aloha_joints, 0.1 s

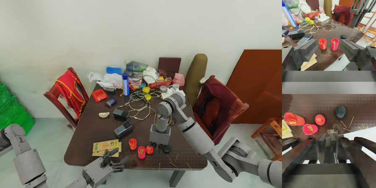R joints 134 -103 -104 -76 8 115 54, 443 -88 163, 1 1 -100, -24 -97 -1, 11. L joints 45 70 41 -109 43 87 -121, 414 104 172, 68 -57 -45, -64 -77 0, 60. Torso joints 88. Base. Camera 105 -1 900, 73 0 -68, -1 -100 0
[0.777, 1.225, 0.708, -1.901, 0.751, 1.520, -2.112, 0.81, 2.338, -1.803, -1.807, -1.324, 0.136, 2.015, 0.950, 0.15, 0.088, 0.000, 0.000, 0.000]

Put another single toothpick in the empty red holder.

[0.777, 1.225, 0.708, -1.901, 0.751, 1.520, -2.112, 0.83, 2.330, -1.803, -1.811, -1.314, 0.136, 2.000, 0.950, 0.16, 0.088, 0.000, 0.000, 0.001]
